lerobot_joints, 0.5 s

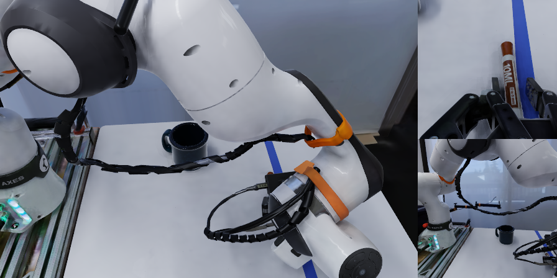R joints -26 52 6 -96 48 111 33, 577 -25 18, -4 81 -58, 100 5 0, 38. Camera 357 -480 650, 7 73 -68, 100 -10 0
{"j1.pos": -26.1, "j2.pos": 51.9, "j3.pos": 6.4, "j4.pos": -96.1, "j5.pos": 47.8, "j6.pos": 111.3, "j7.pos": 33.0, "grip.pos": 43}

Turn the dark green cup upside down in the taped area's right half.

{"j1.pos": -18.9, "j2.pos": 34.9, "j3.pos": 4.7, "j4.pos": -111.9, "j5.pos": 41.4, "j6.pos": 118.1, "j7.pos": 34.6, "grip.pos": 64}
